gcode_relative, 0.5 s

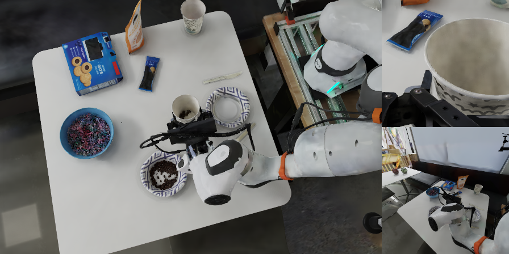R 509 27 88, 2 -91 -42, -100 -3 2, 82. Camera 590 391 1126, -7 -28 -96, -97 26 0

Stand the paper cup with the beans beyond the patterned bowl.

G91 G1 X-0.2 Y0.0 Z-0.8 A0.1 B0.0 C0.0 S81.6
